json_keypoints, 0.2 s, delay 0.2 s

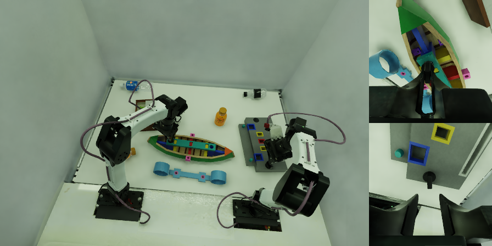R 204 -387 111, 19 7 -98, 34 -94 0, 40. L 274 110 118, 10 18 -98, 86 -50 -1, 10. Camera -195 21 944, 56 2 -83, 7 -100 2
{"right": {"points": [181.1, -395.7, 229.0, 193.3, -359.4, 111.4, 213.8, -415.5, 111.4]}, "left": {"points": [262.4, 87.7, 235.3, 287.5, 102.0, 117.9, 261.3, 117.3, 118.0]}}

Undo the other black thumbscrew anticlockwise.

{"right": {"points": [183.1, -396.6, 228.1, 195.5, -360.1, 110.5, 216.1, -416.7, 110.6]}, "left": {"points": [271.4, 86.9, 236.0, 307.3, 98.3, 118.2, 251.4, 120.2, 118.6]}}
